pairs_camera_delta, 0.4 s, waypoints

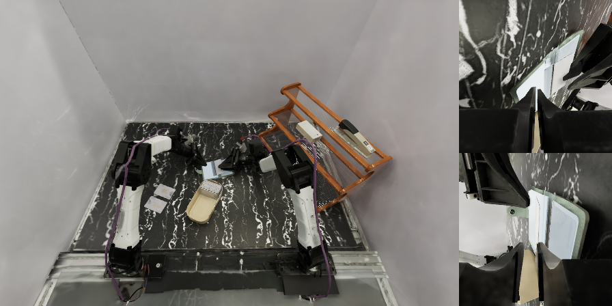R -37 65 941, -93 2 36, 32 51 80, 17. L -126 50 964, 76 29 59, 63 -55 -54, 0. Camera 812, 1 -62 -79

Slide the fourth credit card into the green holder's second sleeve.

R: position x=+2 y=+2 z=+2 rotation rx=-0.9 ry=+0.8 rz=+0.1 grip=-1 | L: position x=+0 y=+0 z=+0 rotation rx=+0.0 ry=+0.0 rz=-0.1
